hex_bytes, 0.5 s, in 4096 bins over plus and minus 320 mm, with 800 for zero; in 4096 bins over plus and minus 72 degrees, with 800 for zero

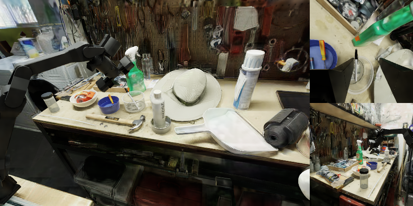R -179 307 670, 25 75 61, 80 -51 30, 50. Camera 452, -4 56 83, 100 8 0

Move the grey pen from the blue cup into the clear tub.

83384976D7BA81E7F06AD
